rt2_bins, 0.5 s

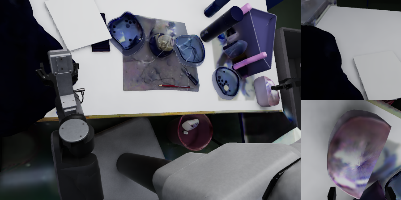R 119 -675 119, 15 11 -98, -7 99 10, 69. L 467 215 185, 82 -12 -56, -14 -99 0, 70. Camera 261 277 849, 2 -40 -92, -38 -85 36

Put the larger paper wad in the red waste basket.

0 130 119 130 123 126 128 1 128 128 128 128 128 128 0
